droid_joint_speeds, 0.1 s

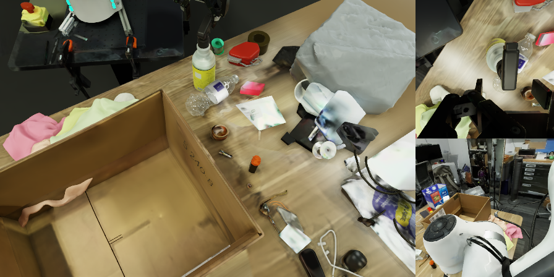R joints 4 -5 49 -140 1 136 78, 287 372 262, 2 -3 -100, 45 89 -2, 67. Camera 876 348 739, -45 3 -89, 7 100 0

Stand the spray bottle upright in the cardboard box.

[0.00, 0.28, -0.05, -0.03, -0.36, 0.20, 0.26, 0.21]
